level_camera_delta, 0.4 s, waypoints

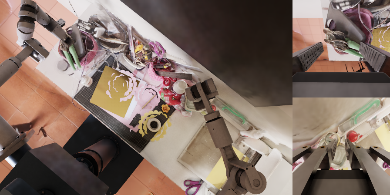R 269 1063 62, 39 92 -1, 28 -13 -95, 21. L -381 1049 349, -1 100 -1, 79 0 -62, 81. Camera 1247, 0 100 7, 100 0 0

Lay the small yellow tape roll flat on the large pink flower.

R508516512498494500501 L500500500
